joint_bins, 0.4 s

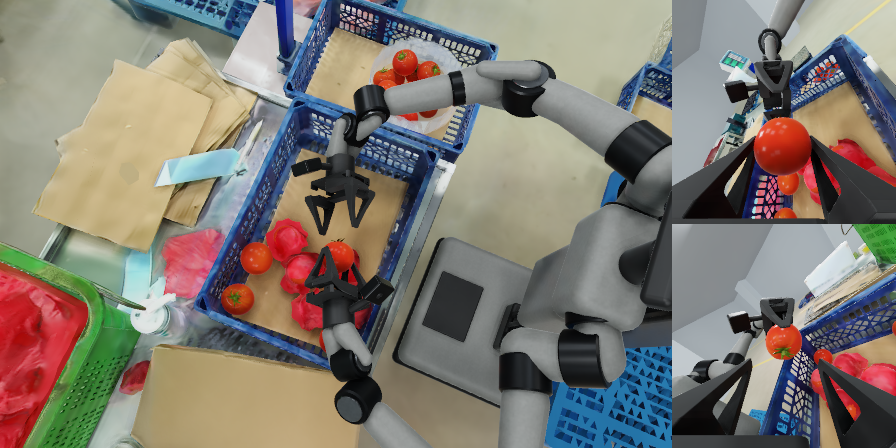R joints -67 21 -59 -65 82 34 -78, 464 97 469, -37 93 4, 66 29 -69, 81. L joints 39 100 60 -126 54 -25 -40, 440 157 473, 40 -87 -27, -69 -9 -72, 62. Camera 366 327 1448, 10 -23 -97, -92 -40 0

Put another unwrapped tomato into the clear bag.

130 119 125 114 141 125 156 203 128 128 128 128 128 128 128 168
